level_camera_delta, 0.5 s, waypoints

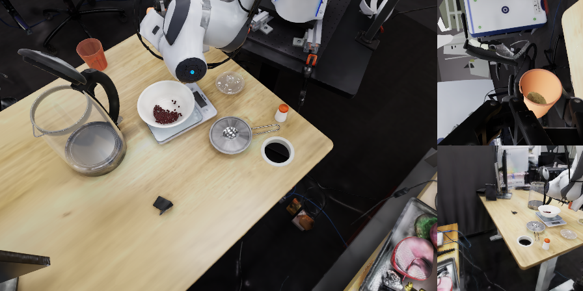R -178 565 718, -34 28 90, 1 96 -30, 38. Camera 715, 0 89 45, 100 0 0

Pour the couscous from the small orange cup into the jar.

R505503497463526585462
